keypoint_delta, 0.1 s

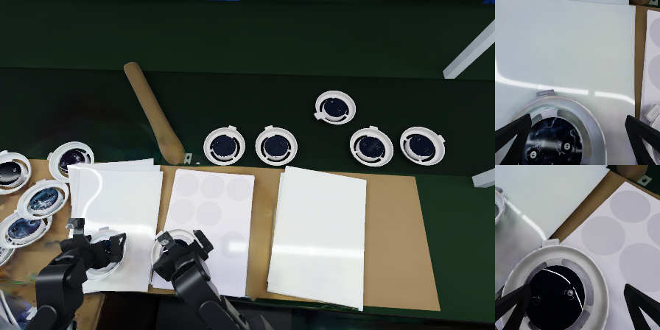R -212 735 39, -43 74 52, 79 2 62, 99. L -421 715 56, 0 83 56, 100 -4 5, 99. Camera 816, -3 93 36, 100 3 0

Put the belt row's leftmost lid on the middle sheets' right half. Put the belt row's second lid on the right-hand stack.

R531504524502501510517495505 L522506522509501497499498507
